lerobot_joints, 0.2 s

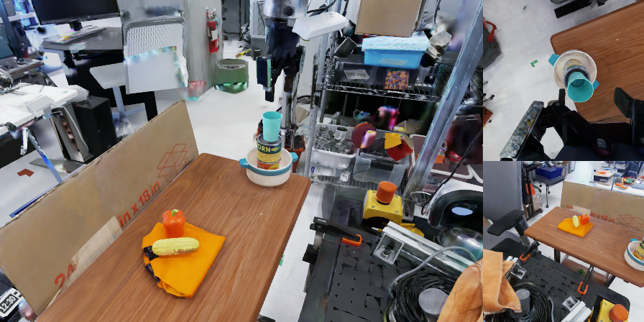R joints -5 10 -22 -117 5 127 -14, 515 -262 246, 0 0 -100, 29 96 0, 69. Camera 290 406 531, 36 -75 -56, -90 -44 0
{"j1.pos": -5.2, "j2.pos": 9.7, "j3.pos": -22.5, "j4.pos": -117.5, "j5.pos": 4.8, "j6.pos": 127.5, "j7.pos": -13.9, "grip.pos": 79}

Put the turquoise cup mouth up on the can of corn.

{"j1.pos": -5.0, "j2.pos": 9.6, "j3.pos": -22.7, "j4.pos": -117.3, "j5.pos": 4.7, "j6.pos": 127.0, "j7.pos": -13.6, "grip.pos": 78}
